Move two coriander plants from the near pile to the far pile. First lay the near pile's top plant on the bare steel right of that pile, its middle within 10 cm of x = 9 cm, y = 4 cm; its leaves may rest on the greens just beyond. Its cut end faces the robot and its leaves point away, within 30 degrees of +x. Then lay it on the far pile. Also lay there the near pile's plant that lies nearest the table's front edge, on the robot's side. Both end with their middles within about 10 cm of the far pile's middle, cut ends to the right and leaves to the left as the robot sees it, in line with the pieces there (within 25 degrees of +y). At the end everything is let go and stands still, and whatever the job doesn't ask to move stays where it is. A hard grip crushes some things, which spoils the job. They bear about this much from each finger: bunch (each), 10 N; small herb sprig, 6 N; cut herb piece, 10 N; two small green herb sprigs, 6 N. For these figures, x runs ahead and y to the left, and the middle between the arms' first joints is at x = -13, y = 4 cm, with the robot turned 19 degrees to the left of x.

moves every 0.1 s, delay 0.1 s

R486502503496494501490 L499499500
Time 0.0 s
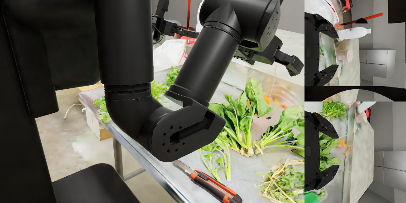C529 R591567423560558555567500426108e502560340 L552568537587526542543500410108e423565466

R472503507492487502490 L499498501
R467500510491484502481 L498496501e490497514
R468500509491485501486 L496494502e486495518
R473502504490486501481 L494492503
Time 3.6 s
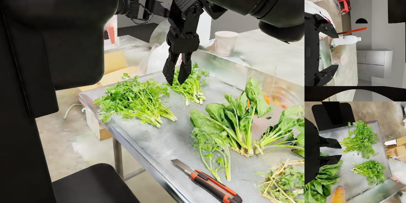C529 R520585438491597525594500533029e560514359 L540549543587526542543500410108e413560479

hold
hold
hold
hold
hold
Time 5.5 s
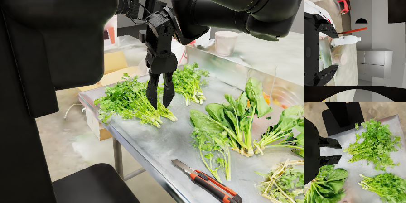C529 R507602427499600505594499533029e557517371 L540549543587526542543500410108e413560479

R494507494497500499500e498501506
R495506496
R496505496498500499500
R497505496
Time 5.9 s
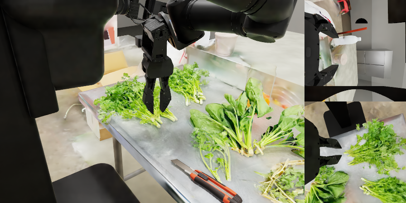C529 R505604425500600502594500533029e557518373 L540549543587526542543500410108e413560479

R496506496498500500500
R498504497
R498502499
hold
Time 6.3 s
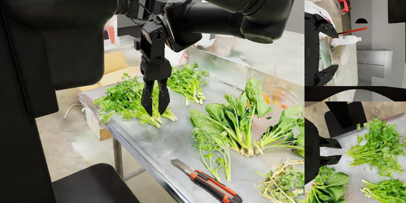C529 R504606424500600500594500533029e556519374 L540549543587526542543500410108e413560479

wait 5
R498509504
R497517507
R495516506
R496513505
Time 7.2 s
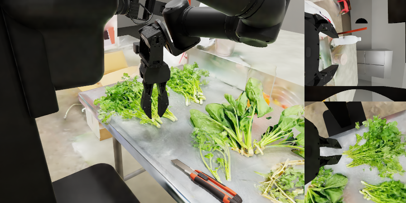C529 R503610426500600500595500532029e554521376 L540549543587526542543500410108e413560479

R497512504499499500500
R498511503
R498508503
R499505501
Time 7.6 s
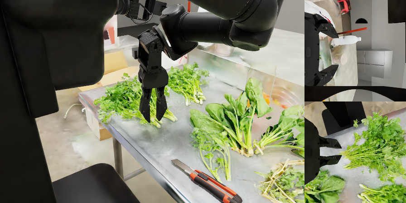C529 R502614427500600500594500533029e552523378 L540549543587526542543500410108e413560479

R499505501500500500484
R499507501500500500484
R498507501500499500488
R498506501500499500495
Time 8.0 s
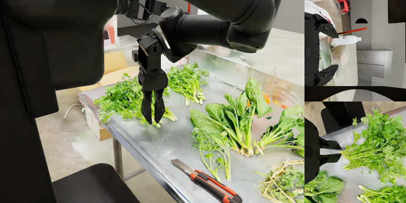C529 R502617428501600500594500533016e551525378 L540549543587526542543500410108e413560479

R499504500
hold
hold
hold
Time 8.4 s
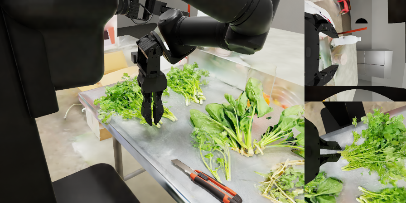C529 R501618428501600500594499534013e551525379 L540549543587526542543500410108e413560479

hold
R500500500500500500493
R500500500500500500493
hold
hold
